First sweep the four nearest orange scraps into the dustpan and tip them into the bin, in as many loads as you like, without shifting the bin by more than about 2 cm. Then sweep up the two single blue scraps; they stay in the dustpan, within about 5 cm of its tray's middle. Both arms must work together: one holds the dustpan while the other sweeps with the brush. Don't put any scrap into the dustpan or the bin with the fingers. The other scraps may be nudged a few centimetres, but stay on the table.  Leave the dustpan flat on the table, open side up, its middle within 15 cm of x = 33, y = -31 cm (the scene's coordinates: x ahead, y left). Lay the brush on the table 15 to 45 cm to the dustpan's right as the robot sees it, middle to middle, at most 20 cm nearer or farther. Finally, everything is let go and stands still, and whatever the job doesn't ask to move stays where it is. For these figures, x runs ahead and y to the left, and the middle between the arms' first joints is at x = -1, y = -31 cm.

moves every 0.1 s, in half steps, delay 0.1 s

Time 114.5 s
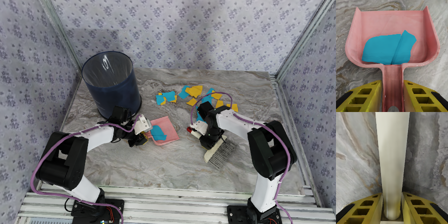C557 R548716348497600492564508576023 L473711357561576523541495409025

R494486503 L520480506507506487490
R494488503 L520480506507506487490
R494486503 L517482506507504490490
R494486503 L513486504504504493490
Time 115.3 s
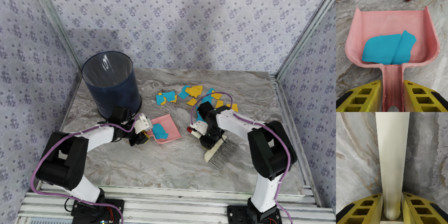C557 R549716348497600492564508576023 L475709358565572524539496408025

R494488503 L504496499
R494488503 L504494499
R496490501 L503494500
R496494501 L503494500
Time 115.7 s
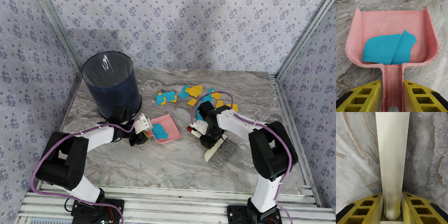C557 R548715349496600493564507576023 L475709358565572524539496408025

R497496500 L504494499
R497498500 L503494500
R496498499499500501538 L503494500501502499536
R496498499499500501538 L503494500501502499536
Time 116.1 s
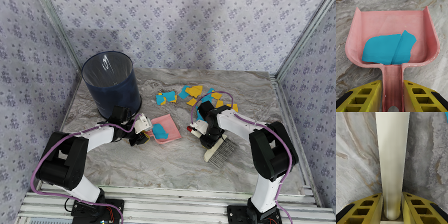C557 R548715349496600494564507576027 L475709358565572524539496408028

R497498500499500501529 L503494500501502499529
R497498500 L503496500
R497498500 L503496500
R497498500 L501496501
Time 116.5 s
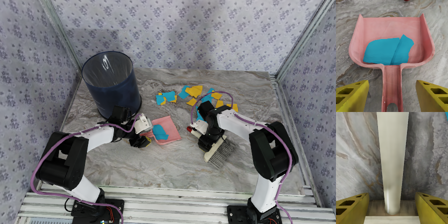C557 R548715349496600494564507576059 L475709358565572524539495408060

R497498500 L501496501
R497498500 L501496501
L501496501
R499478501 L497474500
R499460501 L496452499
R499428501 L486418494
R500406497 L479384496
R503398492 L470368490
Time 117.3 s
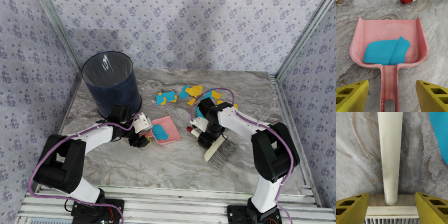C557 R547709350495600495564507576059 L475704357566572523538495408060

R507404484493500499500 L459376481
R510426479490500496500 L461408474494500503500
R510446476489500494500 L466434469490500504500
R510472476489500494500 L478464472490502504500
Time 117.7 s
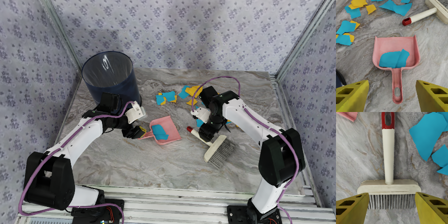C557 R547694352494600498564505576059 L471685358567570527539498408060

R509486480492500497500 L483476477493502504500
R507494484493500499500 L487482484
R504496490 L489480491
R503494492 L490476496
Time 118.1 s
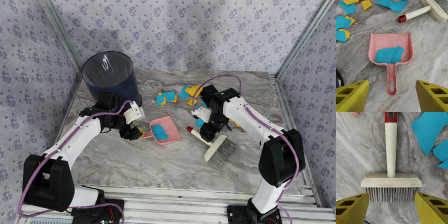C557 R548692350496600494564507576059 L470685356566572523538494408060

R503496494 L490476499
R503494494 L492476500
R501496496 L492474500
R501496496 L492474500
R501496496 L490474501
R501496496 L492474500
R501494496 L490474501
R501494496 L490474501
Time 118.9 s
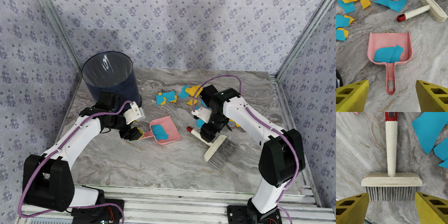C557 R548692350496600494564507576059 L470685355566572522538494408060

R500496497 L490474501
R500496500 L490476501
R500496500 L492476500
R499496499 L492476500
R499496499 L492476500
R499496499 L490476501
R500496500 L492476500
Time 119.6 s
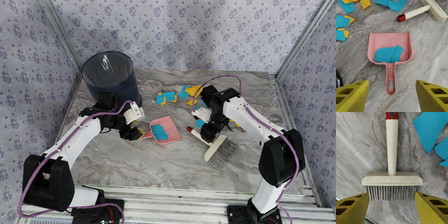C557 R548692349496600493564508576059 L470685355566572522538494408060

R500496500 L492478500
R499496499 L493482499
R497496500 L492482500
R497496500 L493482501
L493482501
L494482500
L494482500
L494482500
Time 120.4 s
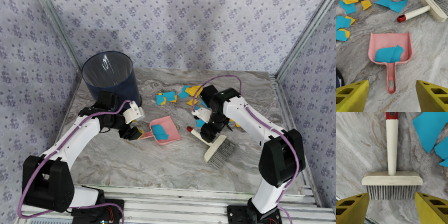C557 R548691349496600493564508576059 L470684355566572522538494408060

L494484500
L494482500
L494482500
L494482500
L494484500
L494484500
L494486500
